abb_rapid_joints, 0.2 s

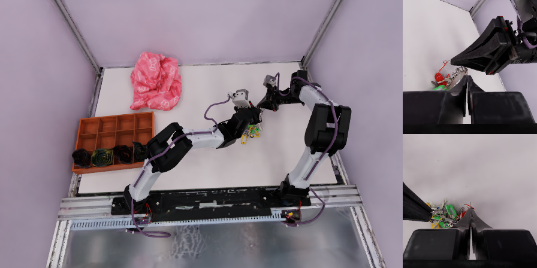R joints -10 108 76 -41 -59 -68, 403 -242 106, 29 82 -48, 94 -35 -2, 2. L joints -61 125 85 30 -26 -43, 350 -216 146, 81 -55 -18, -35 -71 61, 2. Camera -177 47 947, 47 -2 -89, -5 -100 0
T_ROB_R: MoveAbsJ [-9.6,108.0,76.5,-40.9,-59.2,-68.3], vmax, fine, tool0;
T_ROB_R: g_MoveTo 1.9;
T_ROB_L: MoveAbsJ [-60.8,125.3,84.7,29.5,-26.2,-43.3], vmax, fine, tool0;
T_ROB_L: g_MoveTo 2.1;

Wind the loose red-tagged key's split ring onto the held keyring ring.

T_ROB_R: MoveAbsJ [-10.2,108.0,76.4,-38.3,-58.7,-68.8], vmax, fine, tool0;
T_ROB_R: g_MoveTo 0.0;
T_ROB_L: MoveAbsJ [-60.6,118.7,88.9,15.3,-20.9,-33.4], vmax, fine, tool0;
T_ROB_L: g_MoveTo 0.0;
